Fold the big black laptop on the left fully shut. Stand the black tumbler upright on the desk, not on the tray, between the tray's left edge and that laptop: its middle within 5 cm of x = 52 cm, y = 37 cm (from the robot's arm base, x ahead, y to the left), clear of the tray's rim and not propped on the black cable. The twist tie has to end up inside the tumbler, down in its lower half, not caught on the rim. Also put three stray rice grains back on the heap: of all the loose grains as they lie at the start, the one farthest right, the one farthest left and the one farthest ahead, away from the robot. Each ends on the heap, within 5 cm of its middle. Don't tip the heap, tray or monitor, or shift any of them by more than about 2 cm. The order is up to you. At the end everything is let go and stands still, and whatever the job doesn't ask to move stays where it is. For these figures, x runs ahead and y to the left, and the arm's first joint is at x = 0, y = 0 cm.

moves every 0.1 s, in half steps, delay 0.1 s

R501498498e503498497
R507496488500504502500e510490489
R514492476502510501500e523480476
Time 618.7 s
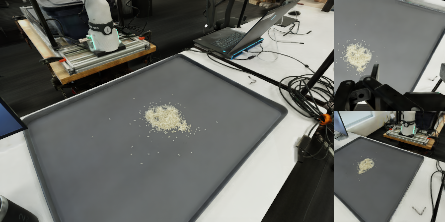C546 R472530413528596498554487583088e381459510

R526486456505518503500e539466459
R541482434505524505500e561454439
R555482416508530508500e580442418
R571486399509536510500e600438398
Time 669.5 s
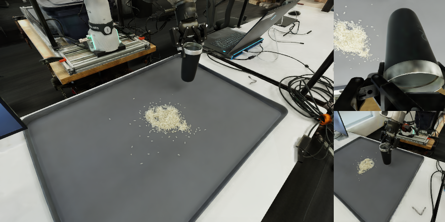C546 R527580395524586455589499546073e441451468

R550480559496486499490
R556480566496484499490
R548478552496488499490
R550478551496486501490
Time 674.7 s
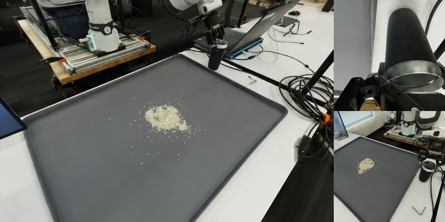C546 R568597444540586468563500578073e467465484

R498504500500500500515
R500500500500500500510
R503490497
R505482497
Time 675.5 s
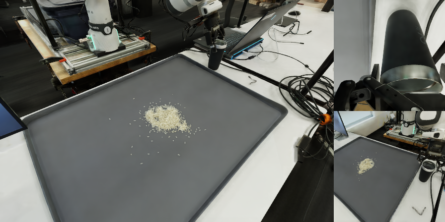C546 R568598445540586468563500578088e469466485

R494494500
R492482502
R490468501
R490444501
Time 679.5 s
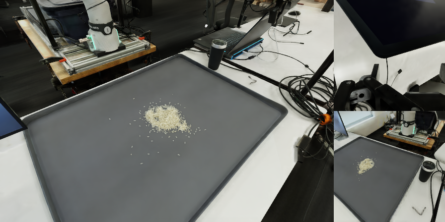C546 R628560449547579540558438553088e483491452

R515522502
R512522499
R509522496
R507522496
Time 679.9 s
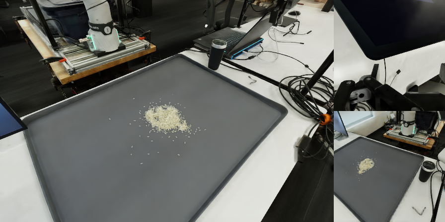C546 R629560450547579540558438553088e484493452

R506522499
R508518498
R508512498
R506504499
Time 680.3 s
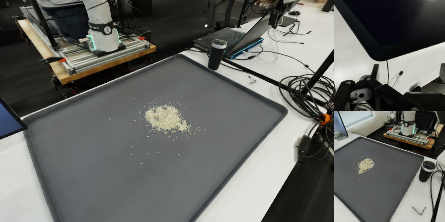C546 R630563449546579540560439552088e485495452

hold
R500496500
R498496500
R496498501
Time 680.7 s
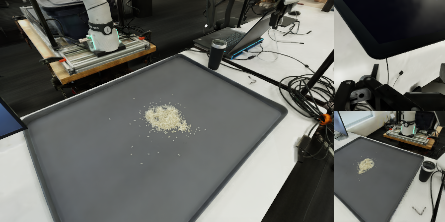C546 R631563449546579540560439551088e485497452

R496500501
R496500501
R496500501
R496500501
R496500501
R496500501
R478486520
R460470539
R444456557
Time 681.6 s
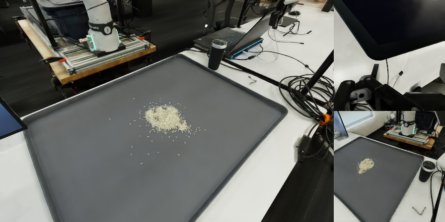C546 R629563450545579540560439552088e484494453

R447454553
R439454559
R433456560
R423460571500502502500
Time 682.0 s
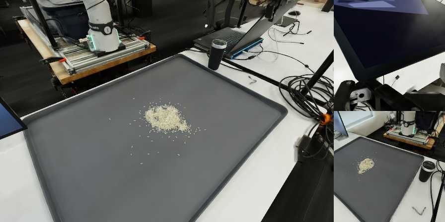C546 R625556457546580539560440553088e480484455

R429468568
R424474575499500504500
R421478580498500507500
R417480587494500510500
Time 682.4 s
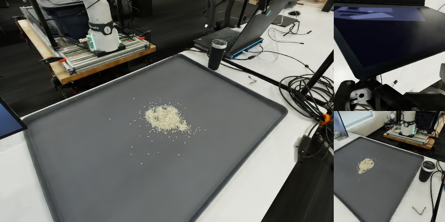C546 R617552465544581538560442555088e473475459

R429486576496500507500
R429492578492498508500
R427500576490498511500
R422504582486498512500
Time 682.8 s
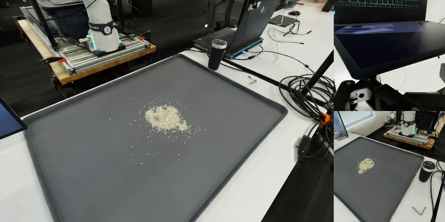C546 R609550475539585536562447558088e468468464

R435504568490500509500
R433508571488498509500
R431514569488498509500
R426520575486498510500
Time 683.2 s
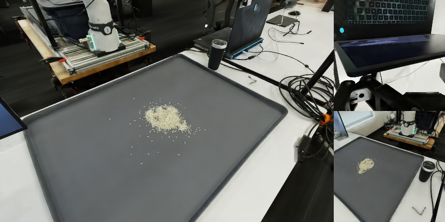C546 R601551485533589532564454562088e464463468

R437518561487498507500
R438524563487498507500
R436530564487498507500
R432536567488498509500
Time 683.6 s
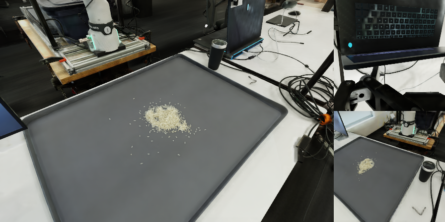C546 R594554493528592528565460565088e461461472

R444530556489498507500
R445536553489498507500
R445540553487498507500
R441548558487496507500
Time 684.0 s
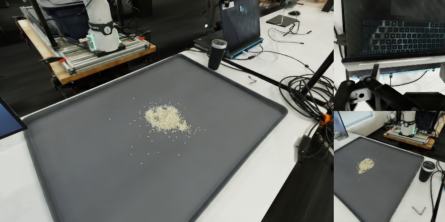C546 R585560503522595522566469568088e460459476

R451540550489496505500
R453546549489496505500
R454552547489496505500
R453562551487496507500
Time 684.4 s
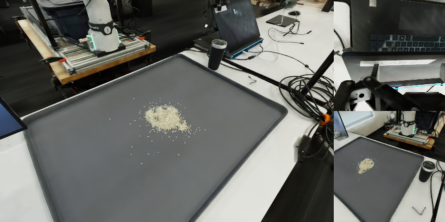C546 R579567509517597518566476571088e460459478

R463552542491498504500
R468562543491496506500
R472570542491496506500
R472582544491494506500
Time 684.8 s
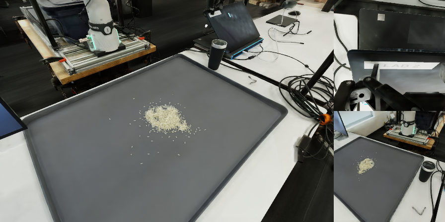C546 R572576515511599511566485573088e461460481

R479570540493496506500
R483576537493496506500
R487580536493494506500
R487590536491494506500
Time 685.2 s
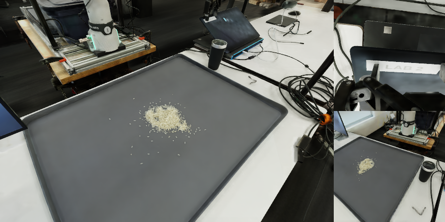C546 R567585519506600506566492575088e465463483

R492574535493494504500
R498576533497496503500
R505574530498496500500
R509572527498496500500
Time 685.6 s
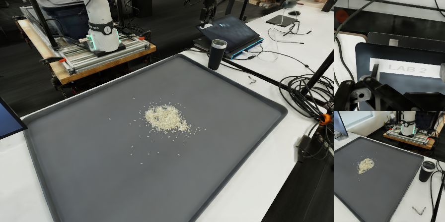C546 R563597522501600501565499576088e470467486

R510566524
R511556526500496500500
R512540524
R514530523
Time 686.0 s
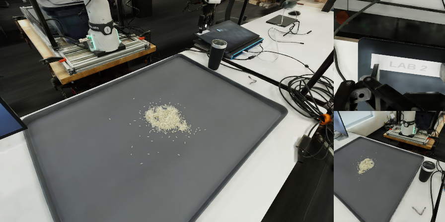C546 R562605523499600499564502577088e473471487

R516524521
R515522519
R513520519
R513520519
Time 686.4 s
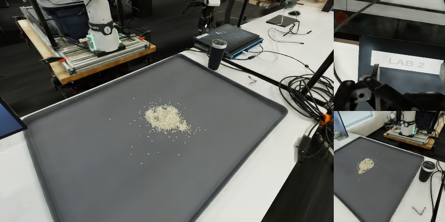C546 R562608524498600499564502577088e475473488

R513520519
R513522519
R513522519
R513522519
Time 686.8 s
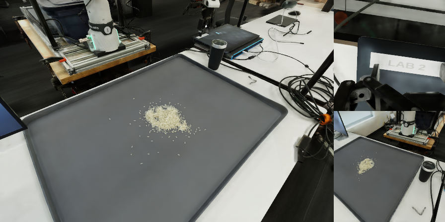C546 R562610524498600499564502577088e476474488

R513522519
R513518519
R513514517
R513510517
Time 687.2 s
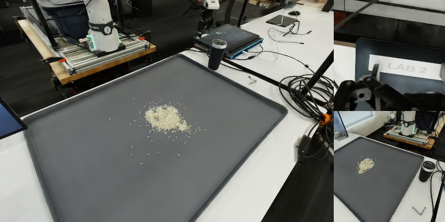C546 R562612524498600499564502577088e477474488

R513510517
R513510517
R513510517
R510510516
R505508511
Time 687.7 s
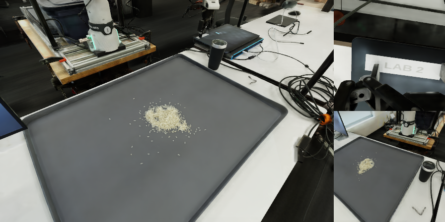C546 R563612525500600500563500577088e477475488

R501508506
R499508502
R496508501
R496508501
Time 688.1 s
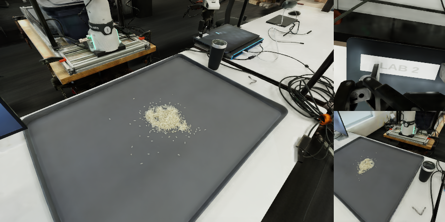C546 R564612526501600500563500578088e477475488

R496508501
R496508501
R496508501
R496508501
R496508501
R496508501
R496508501
R509474477500494498500
R519442454499488494500
R531432428499482490500
R537426410499476488500
R537426402498474486500
R519440429499480490500
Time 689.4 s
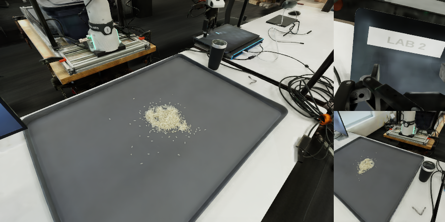C546 R571607515506600499557497582088e476474485

R514444434499478490500
R512444435499476488500
R516440426498472486500
R507446438499478490500
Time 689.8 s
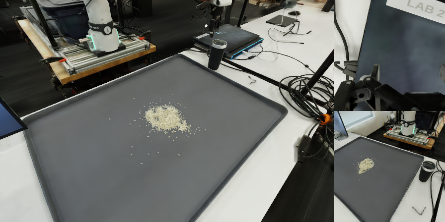C546 R576603507511599500550495587088e475472481

R506444434499478490500
R509442432499476490500
R516440424499472488500
R507446440499478490500
